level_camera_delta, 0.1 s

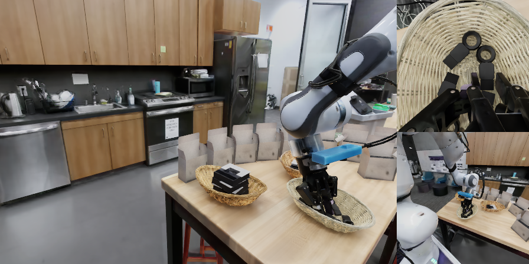R 361 397 510, 24 88 -42, -92 7 -38, 27. Camera 423, 0 31 95, 100 -1 0

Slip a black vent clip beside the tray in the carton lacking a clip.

R500500500500500500501
